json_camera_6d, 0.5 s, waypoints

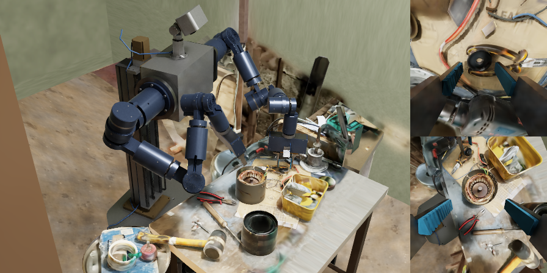R 127 77 1793, 37 64 68, 47 50 -73, 81. L 347 126 2048, -1 82 57, -99 -10 12, 51. Base. Head 5 58. Camera 1295, 0 -83 -56
{"right": {"position": [0.127, 0.077, 1.793], "rotation": [0.800, -0.589, 0.114, 0.472, 0.500, -0.726], "gripper": 0.081}, "left": {"position": [0.347, 0.126, 2.048], "rotation": [-0.156, 0.558, -0.815, -0.988, -0.095, 0.124], "gripper": 0.051}, "base": [0.000, 0.000, 0.000], "head": [0.086, 1.011]}

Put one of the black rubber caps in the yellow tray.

{"right": {"position": [0.127, 0.077, 1.793], "rotation": [0.800, -0.588, 0.114, 0.471, 0.500, -0.727], "gripper": 0.080}, "left": {"position": [0.346, 0.140, 2.053], "rotation": [-0.169, 0.551, -0.817, -0.986, -0.102, 0.135], "gripper": 0.050}, "base": [0.000, 0.000, 0.000], "head": [0.083, 1.009]}
